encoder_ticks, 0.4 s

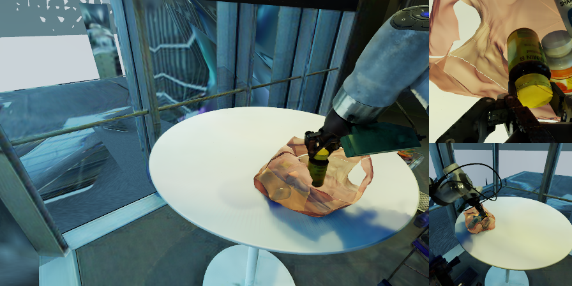R joints -18 5 28 -141 -54 156 82, 538 80 106, 39 -21 -89, 42 91 -3, 40. Camera 281 567 404, 75 -45 -48, -53 -85 -2
1838,2110,2370,443,1438,3824,2982,40

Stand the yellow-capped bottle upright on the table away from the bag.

1908,1928,2394,443,1721,3625,2769,1
